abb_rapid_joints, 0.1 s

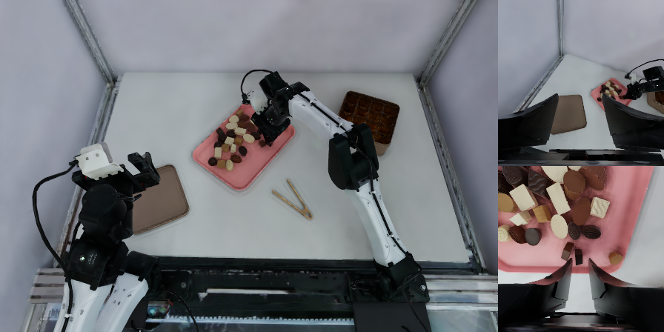R joints 30 147 132 -54 -9 -19, 469 -13 37, 24 32 -92, 79 -62 -1, 29. L joints -15 17 36 -24 -27 -13, 213 324 297, 97 22 -7, 23 -95 21, 90. Camera -178 35 946, 51 2 -86, 2 -100 -1
T_ROB_R: MoveAbsJ [30.1,146.6,131.8,-53.7,-8.9,-19.3], vmax, fine, tool0;
T_ROB_R: g_MoveTo 29.0;
T_ROB_L: MoveAbsJ [-15.0,16.6,35.6,-23.7,-27.5,-13.3], vmax, fine, tool0;
T_ROB_L: g_MoveTo 89.8;

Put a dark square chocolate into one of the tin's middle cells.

T_ROB_R: MoveAbsJ [30.1,147.1,131.1,-52.2,-9.9,-19.0], vmax, fine, tool0;
T_ROB_R: g_MoveTo 28.5;
